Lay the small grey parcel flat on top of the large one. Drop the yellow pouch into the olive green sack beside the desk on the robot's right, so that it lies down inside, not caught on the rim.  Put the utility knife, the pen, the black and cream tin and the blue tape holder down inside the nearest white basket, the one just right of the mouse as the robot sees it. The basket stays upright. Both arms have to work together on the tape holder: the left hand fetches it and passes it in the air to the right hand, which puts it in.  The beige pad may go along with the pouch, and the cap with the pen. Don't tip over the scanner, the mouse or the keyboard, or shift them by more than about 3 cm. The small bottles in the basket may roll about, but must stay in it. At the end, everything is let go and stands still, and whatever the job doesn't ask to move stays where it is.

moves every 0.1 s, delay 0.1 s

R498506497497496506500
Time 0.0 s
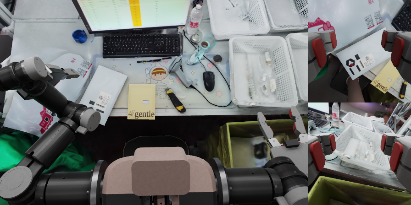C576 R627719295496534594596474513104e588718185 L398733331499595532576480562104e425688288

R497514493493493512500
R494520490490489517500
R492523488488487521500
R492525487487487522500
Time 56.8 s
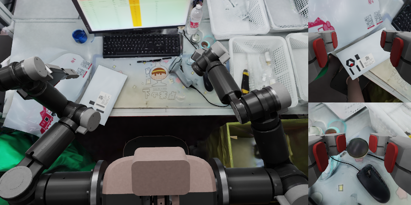C576 R581754378540576551578501438046e568643280 L398733331499595532576479562106e425688288

R516464484499490500500e534445482
R539477486499483501500e558441485
R548489488499481502500
R552497486498481501500
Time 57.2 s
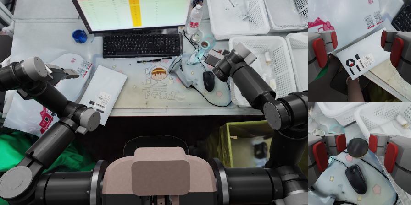C576 R594743372528576558590500457046e586624273 L398733331499595532576479562106e425688288

R553498490499482502500
R553501487498482502500
R553508492498483502500
R549517495498484502500
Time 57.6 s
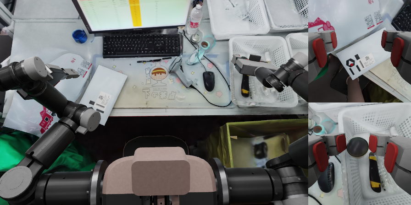C576 R620744369508578561599498489046e623622270 L398733331499595532576479562105e425688288

R530532504499490502500
R512544513500497503500
R506543513
R503540511
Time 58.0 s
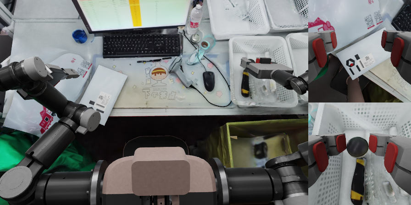C576 R626761374502579562600500495046e640634274 L398733331499595532576479562105e425688288

R501535508
R501529507
R500523505
R500519504
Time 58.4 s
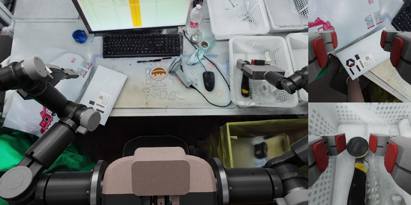C576 R626772377503579561600500496046e636640281 L398733331499595532576479562105e425688288

R500513503
R500508501
R500503501500500500524
R500501500500500500524
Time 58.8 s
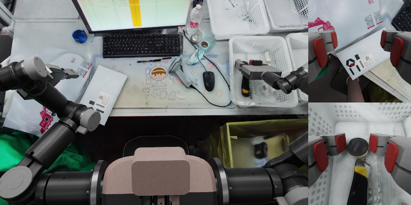C576 R626774378502579562600500496060e635643283 L398733331499595532576479562106e425688288

R500500500500500500506
hold
hold
hold
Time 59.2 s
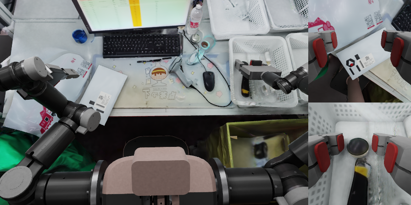C576 R626774378502579562600500496066e635643284 L398733331499595532576479562104e425688288

hold
hold
hold
hold
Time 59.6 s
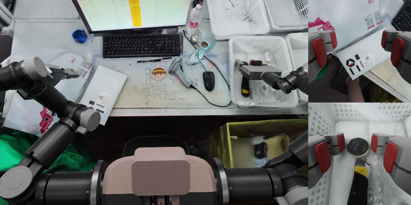C576 R626774378502579562600500496067e635643284 L398733331499595532576479562104e425688288

hold
hold
hold
hold
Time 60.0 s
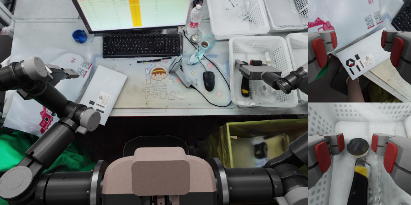C576 R626774378502579562600500496065e635643284 L398733331499595532576479562106e425688288

hold
hold
hold
hold
